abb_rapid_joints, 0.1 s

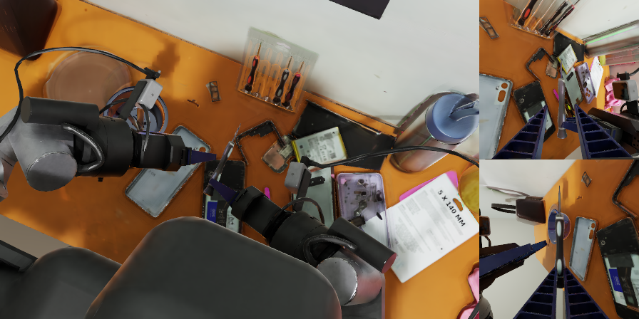R joints 6 -10 21 -113 -62 58 -75, 260 77 119, 32 86 -41, -1 -43 -90, 12. L joints 10 44 -10 -130 65 53 58, 293 114 145, 43 -65 -63, 0 -70 72, 39. Camera 119 -25 1105, 19 8 -98, 39 -92 0
T_ROB_R: MoveAbsJ [6.1,-10.1,21.4,-112.5,-61.7,58.4,-75.5], vmax, fine, tool0;
T_ROB_R: g_MoveTo 11.6;
T_ROB_L: MoveAbsJ [9.7,44.3,-9.9,-129.6,65.2,52.7,58.4], vmax, fine, tool0;
T_ROB_L: g_MoveTo 39.2;

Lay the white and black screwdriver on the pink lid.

T_ROB_R: MoveAbsJ [5.9,-10.3,21.5,-112.5,-61.8,58.6,-75.6], vmax, fine, tool0;
T_ROB_R: g_MoveTo 0.0;
T_ROB_L: g_MoveTo 40.4;
